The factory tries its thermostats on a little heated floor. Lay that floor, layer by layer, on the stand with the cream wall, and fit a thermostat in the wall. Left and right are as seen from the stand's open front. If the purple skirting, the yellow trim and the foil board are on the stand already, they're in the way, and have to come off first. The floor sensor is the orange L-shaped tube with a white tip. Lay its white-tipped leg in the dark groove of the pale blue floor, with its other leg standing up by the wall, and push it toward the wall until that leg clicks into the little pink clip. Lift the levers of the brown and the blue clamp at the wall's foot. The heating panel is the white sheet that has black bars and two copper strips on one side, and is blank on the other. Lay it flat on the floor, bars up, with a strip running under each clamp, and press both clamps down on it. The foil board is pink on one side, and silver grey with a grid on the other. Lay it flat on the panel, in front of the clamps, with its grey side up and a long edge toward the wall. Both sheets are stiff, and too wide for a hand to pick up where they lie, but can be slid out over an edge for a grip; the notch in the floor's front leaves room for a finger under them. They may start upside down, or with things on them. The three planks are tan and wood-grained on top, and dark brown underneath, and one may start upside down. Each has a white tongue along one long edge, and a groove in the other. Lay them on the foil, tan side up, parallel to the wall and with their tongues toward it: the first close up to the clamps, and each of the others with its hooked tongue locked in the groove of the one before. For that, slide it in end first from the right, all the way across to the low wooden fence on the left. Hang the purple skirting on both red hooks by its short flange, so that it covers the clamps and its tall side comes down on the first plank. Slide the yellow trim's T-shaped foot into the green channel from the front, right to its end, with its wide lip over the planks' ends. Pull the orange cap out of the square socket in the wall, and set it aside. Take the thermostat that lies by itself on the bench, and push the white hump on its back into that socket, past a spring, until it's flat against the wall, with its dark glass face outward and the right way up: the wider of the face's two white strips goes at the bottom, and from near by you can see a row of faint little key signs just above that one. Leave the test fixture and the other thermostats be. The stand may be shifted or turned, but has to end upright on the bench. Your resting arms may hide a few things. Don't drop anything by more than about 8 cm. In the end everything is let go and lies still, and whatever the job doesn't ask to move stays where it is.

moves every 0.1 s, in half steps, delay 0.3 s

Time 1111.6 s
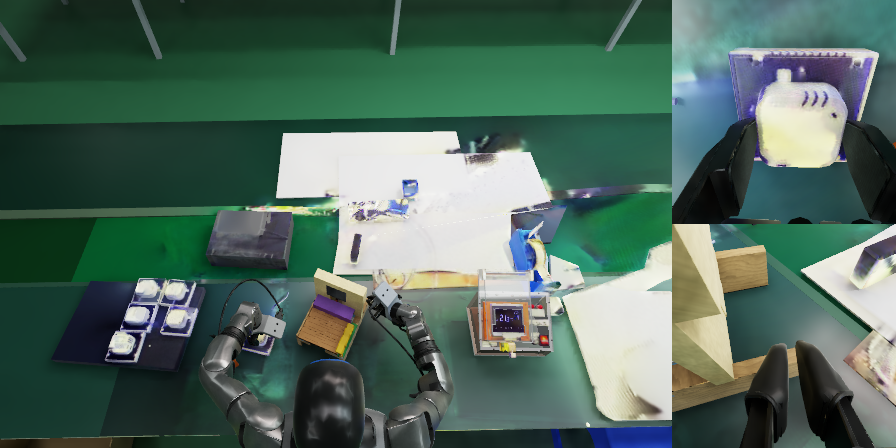C555 R514777376434552555564500577007e550743306 L433789351499600499477499403051e424724311

L522422487
L532424483500500493490
L538422481499500491490
L533434484499500491490
L549446480499500484490
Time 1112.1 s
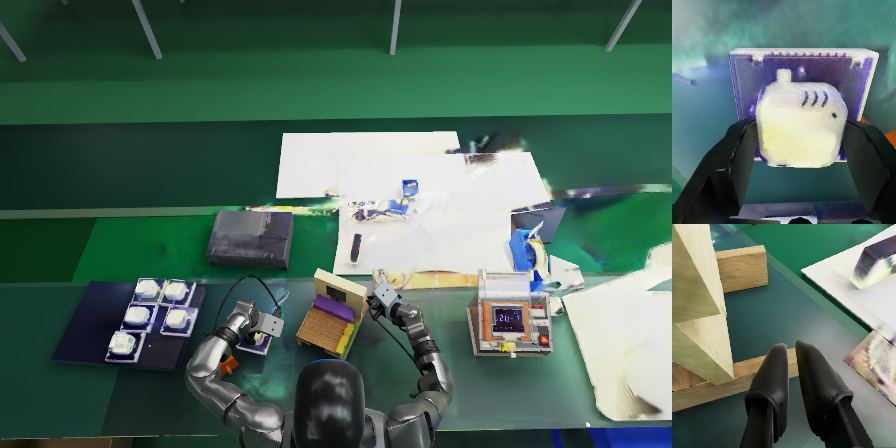C555 R514777376434552555564500577007e550743306 L433776347497600499477498403051e420717308

L562452476498498480490
L558458481498498480490
L565468484498498477490
L572476481496496473490
L578478479497498471490
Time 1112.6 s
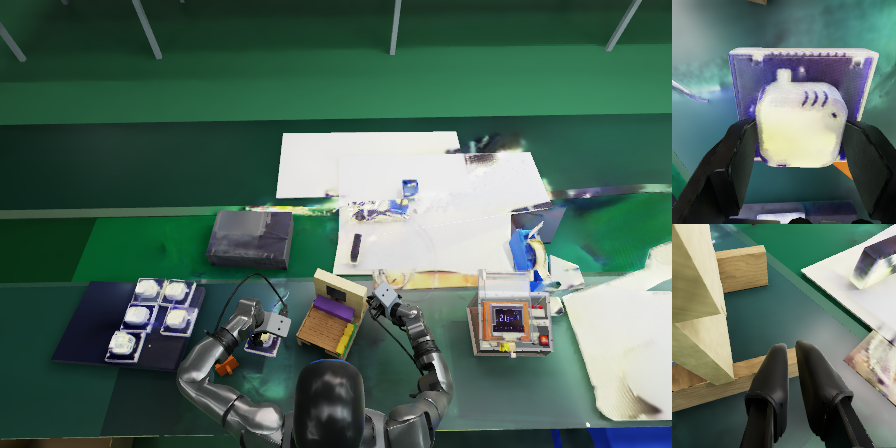C555 R514777376434552555564500577007e550743306 L442766342506600497478498403051e418713306

L582480477495498469490e506496508
L584482478497498468490e507498510
L583482476495500469490
L584484473493500469490
L585480475494498467490
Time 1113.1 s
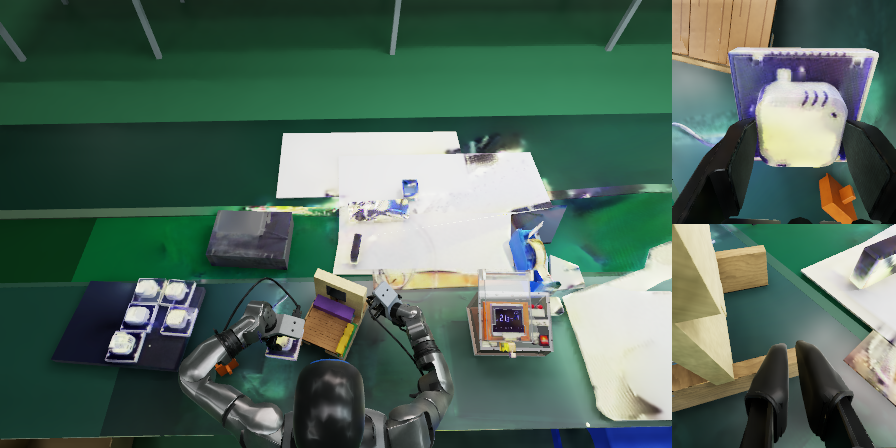C555 R514777376434552555564500577007e550743306 L457762338524597495481500402051e419713307

L583480476495500469490
L582478474495500469490
L585478475496500466490
L580478475496500466490
R506490481509486496500 L553480485498502477490
